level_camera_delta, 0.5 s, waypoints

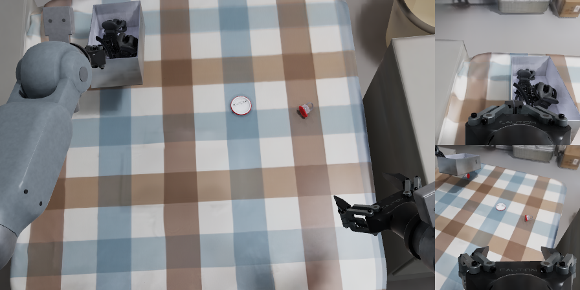R 226 938 311, -29 74 61, 91 0 42, 89. L -243 1023 606, -3 80 60, 100 -1 7, 2. Camera 1171, 0 93 38, 100 0 0

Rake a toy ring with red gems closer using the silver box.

R500500500500500500501 L480538522494497501498
